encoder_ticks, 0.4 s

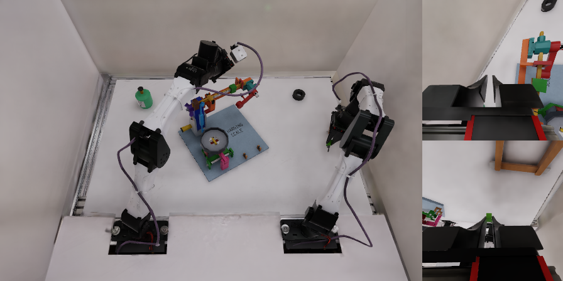R joints -26 135 119 -88 -9 -6, 337 -443 62, -17 26 -95, -38 -91 -18, 12. L joints -30 127 133 -35 3 36, 545 11 268, 74 -47 -49, -68 -54 -50, 15. Camera -169 41 950, 50 1 -87, -1 -100 -1
1750,3587,3397,1046,1945,1984,12,1711,3498,3566,1650,2079,2463,15

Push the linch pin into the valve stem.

1782,3511,3433,992,1807,2102,0,1711,3498,3566,1650,2079,2463,15
